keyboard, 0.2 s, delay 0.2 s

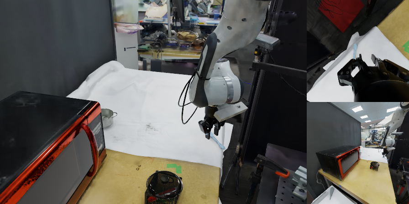R 258 601 823, 6 100 4, -88 8 -47, 43. Camera 676, 0 47 88, 100 0 0

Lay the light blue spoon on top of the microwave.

> d5 f3 w6 e1
